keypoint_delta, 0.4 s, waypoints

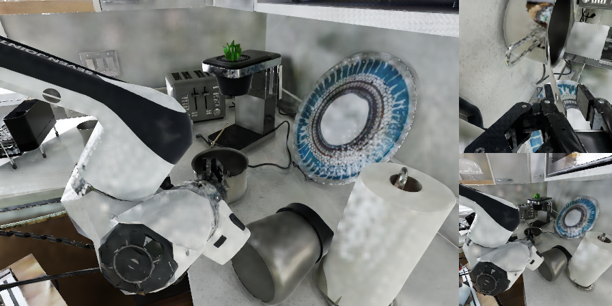R -25 355 450, 19 44 88, -4 -89 46, 31. Camera 536, -1 52 85, 100 2 0

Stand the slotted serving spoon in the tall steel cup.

R506501501498476513500531486
